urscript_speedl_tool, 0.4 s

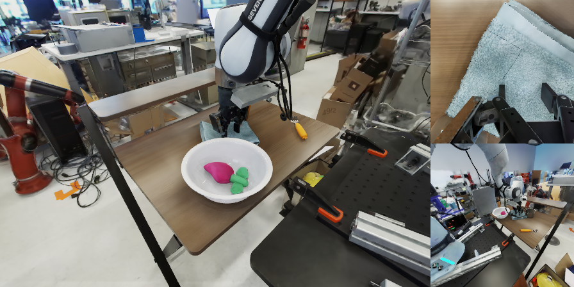R 38 373 560, 0 100 1, -77 1 -63, 50. Camera 397, -2 59 81, 100 3 0

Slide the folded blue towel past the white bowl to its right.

speedl(in_tool([0.078, -0.096, 0.000, -0.01, 0.00, 0.01]), a=5)
rq_move(109)
